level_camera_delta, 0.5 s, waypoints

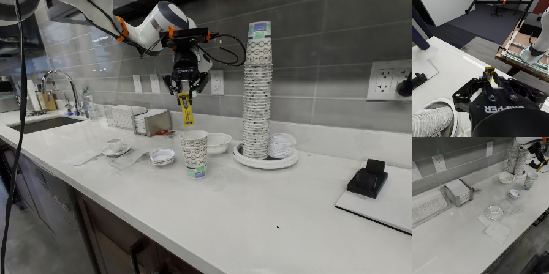R -62 78 557, -1 63 -77, -100 2 3, 26. Camera 332, -2 32 95, 100 7 0

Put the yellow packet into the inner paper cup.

R510502524498498502489
